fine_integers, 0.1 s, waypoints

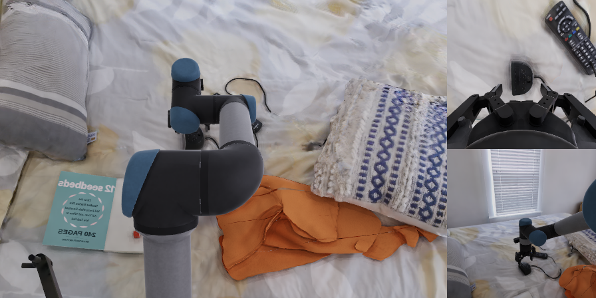R 711 220 61, -1 0 -100, 20 -98 0, 85. Camera -15 35 1208, 50 6 -86, 12 -99 0
71133,22004,6150,31229,3173,-95,8474

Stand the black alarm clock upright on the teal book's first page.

71646,21905,4431,31213,3333,-36,8495
